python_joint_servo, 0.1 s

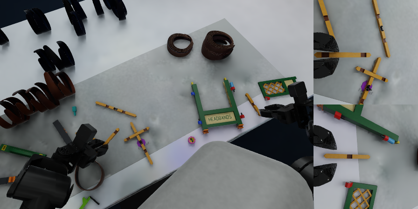R joints 39 -24 -46 -118 -12 57 41, 223 -565 49, 50 -2 -87, -3 -100 0, 30. L joints -18 51 -35 -124 18 65 -36, 392 155 72, 22 -44 -87, -89 -45 0, 11. Camera 165 21 872, 34 -17 -93, -44 -90 0
right.servo_j([0.679, -0.424, -0.794, -2.053, -0.205, 0.988, 0.712])
right.gripper.move(0.030)
left.servo_j([-0.306, 0.884, -0.607, -2.158, 0.316, 1.135, -0.622])
left.gripper.move(0.011)

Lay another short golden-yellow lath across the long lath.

left.servo_j([-0.327, 0.888, -0.674, -2.190, 0.290, 1.117, -0.644])
left.gripper.move(0.000)
